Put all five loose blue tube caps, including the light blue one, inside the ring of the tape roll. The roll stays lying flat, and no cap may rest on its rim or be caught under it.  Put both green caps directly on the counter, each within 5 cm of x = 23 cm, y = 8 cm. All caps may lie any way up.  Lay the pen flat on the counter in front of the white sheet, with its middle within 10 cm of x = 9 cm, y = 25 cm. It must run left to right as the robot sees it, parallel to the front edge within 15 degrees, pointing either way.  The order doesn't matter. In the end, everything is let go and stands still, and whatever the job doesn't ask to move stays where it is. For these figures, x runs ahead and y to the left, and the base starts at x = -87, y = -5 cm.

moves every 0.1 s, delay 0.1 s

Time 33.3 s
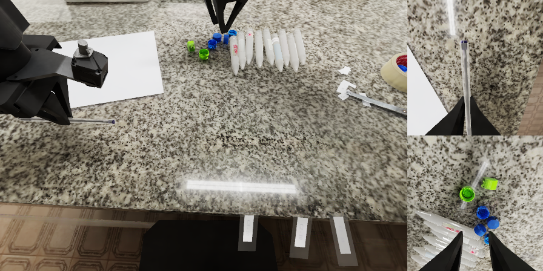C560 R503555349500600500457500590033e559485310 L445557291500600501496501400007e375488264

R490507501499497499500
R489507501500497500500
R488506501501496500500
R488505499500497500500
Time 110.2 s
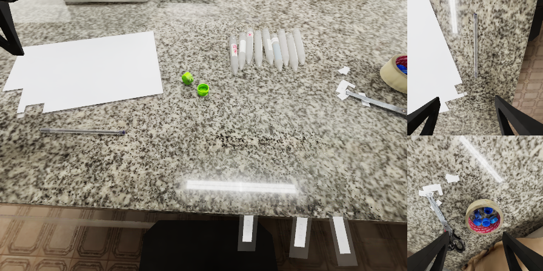C560 R586541327501600500576500565069e627484260 L436539296500600501496501400069e373482253

hold
hold
hold
hold
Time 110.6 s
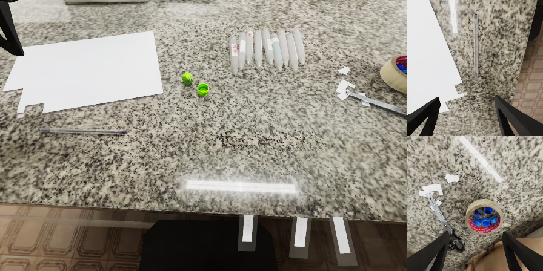C560 R586541327501600500576500565069e627484260 L436539296500600501496501400069e373482253

done
